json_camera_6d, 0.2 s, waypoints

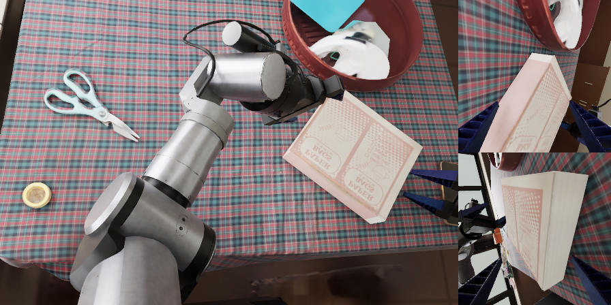R 379 65 735, -83 -32 46, 26 51 82, 103. L 183 -94 746, 60 3 80, 76 -34 -55, 103. Camera 711, 19 -29 -94
{"right": {"position": [0.379, 0.065, 0.735], "rotation": [0.496, -0.797, 0.345, 0.256, 0.514, 0.819], "gripper": 0.103}, "left": {"position": [0.183, -0.094, 0.746], "rotation": [-0.261, -0.939, 0.223, 0.760, -0.342, -0.552], "gripper": 0.103}}

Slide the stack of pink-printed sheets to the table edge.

{"right": {"position": [0.367, 0.059, 0.750], "rotation": [0.498, -0.795, 0.348, 0.251, 0.516, 0.819], "gripper": 0.103}, "left": {"position": [0.190, -0.074, 0.758], "rotation": [-0.264, -0.938, 0.223, 0.761, -0.345, -0.549], "gripper": 0.103}}
